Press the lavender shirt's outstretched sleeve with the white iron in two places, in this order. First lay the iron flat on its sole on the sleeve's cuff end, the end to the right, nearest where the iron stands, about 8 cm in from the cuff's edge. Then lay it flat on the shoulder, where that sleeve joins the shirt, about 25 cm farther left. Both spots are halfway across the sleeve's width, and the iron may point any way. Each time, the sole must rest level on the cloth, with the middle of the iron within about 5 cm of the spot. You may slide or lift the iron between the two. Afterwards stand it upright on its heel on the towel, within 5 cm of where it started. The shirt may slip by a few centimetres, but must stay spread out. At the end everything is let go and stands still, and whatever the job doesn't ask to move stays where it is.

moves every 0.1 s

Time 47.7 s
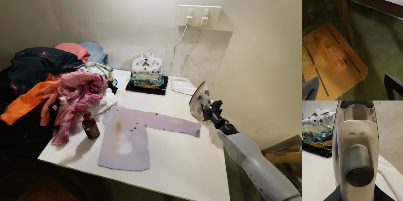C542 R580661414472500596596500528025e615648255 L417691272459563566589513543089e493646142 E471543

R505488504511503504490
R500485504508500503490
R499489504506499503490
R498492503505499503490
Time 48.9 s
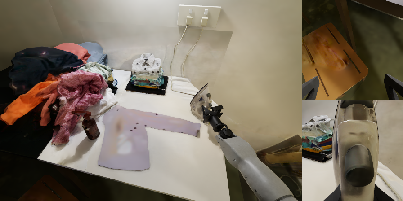C542 R581663414474490596596499526025e611650256 L417691272459563566589513543089e493646142 E471543

hold
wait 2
R499500500500500501538
R499499500500500501538
R499500500500500501532
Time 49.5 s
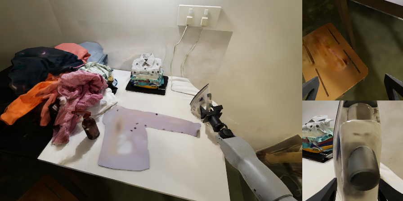C542 R581664414474490596597500526055e611650256 L417691272459563566589513543089e493646142 E471543

R499499499500499500512
hold
hold
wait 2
R503499490500500500508
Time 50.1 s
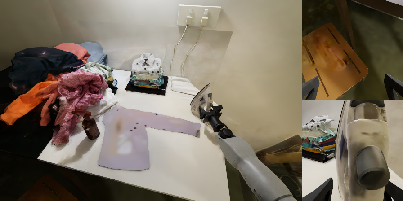C542 R581663414473490596596500527063e611650255 L417691272459563566589513543089e493646142 E471543

R506499480500500500508
R509499469500500500510
R510501463499500500507
R507501471
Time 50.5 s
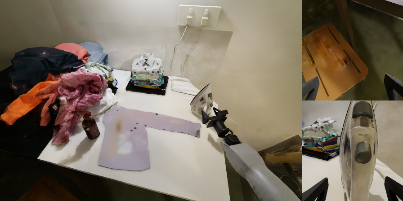C542 R584662403473490596596500527075e615649245 L417691272459563566589513543089e493646142 E471543

R507499472499500500506
R508493472500501500505
R507492473
R506497476500500500506
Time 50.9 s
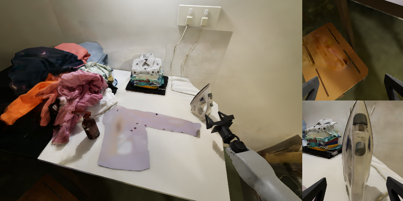C542 R586660393473490596596500527080e619648235 L417691272459563566589513543089e493646142 E471543

R505497480500500500506
R504494483
R503495487
R502497492
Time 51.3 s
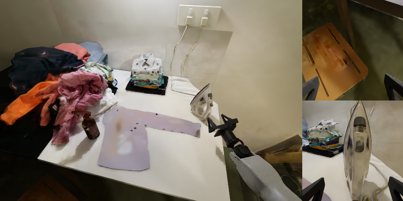C542 R588659387473490596596500527084e620646229 L417691272459563566589513543089e493646142 E471543

R502498493499500500506
R502497493500500500506
R503497492
R503498492
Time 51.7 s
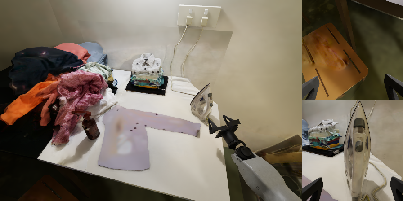C542 R589658385473490596596500527089e621646227 L417691272459563566589513543089e493646142 E471543

R502497492
R502496494
R501497496
R501499498
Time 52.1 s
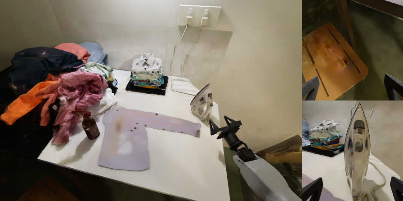C542 R589658383473490596596500527089e622645225 L417691272459563566589513543089e493646142 E471543

hold
hold
hold
hold
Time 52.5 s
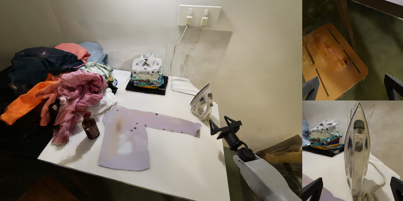C542 R589658383473490596596500527089e622645225 L417691272459563566589513543089e493646142 E471543

hold
hold
hold
hold
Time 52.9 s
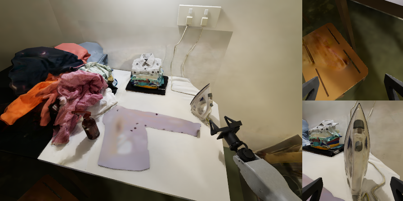C542 R589658383473490596596500527089e622645225 L417691272459563566589513543089e493646142 E471543

hold
hold
hold
hold
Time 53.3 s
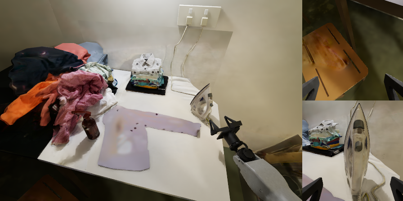C542 R589658383473490596596500527089e622645225 L417691272459563566589513543089e493646142 E471543

done
